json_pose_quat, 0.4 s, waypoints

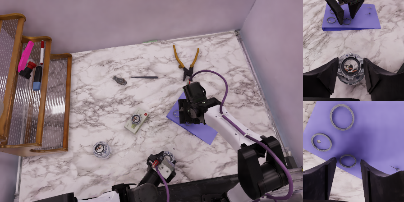R 338 -190 33, 32 6 -95, 0 -100 -6, 48. L 173 -81 90, 74 -64 -22, -65 -76 -1, 50. Camera 74 -24 891, 39 -1 -92, -6 -100 -1
{"right": {"position": [0.338, -0.190, 0.033], "rotation": [0.030, -0.987, 0.004, -0.160], "gripper": 0.048}, "left": {"position": [0.173, -0.081, 0.090], "rotation": [0.214, 0.731, -0.275, 0.588], "gripper": 0.050}}

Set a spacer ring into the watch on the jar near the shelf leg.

{"right": {"position": [0.338, -0.188, 0.032], "rotation": [0.034, -0.987, -0.002, -0.159]}, "left": {"gripper": 0.008}}
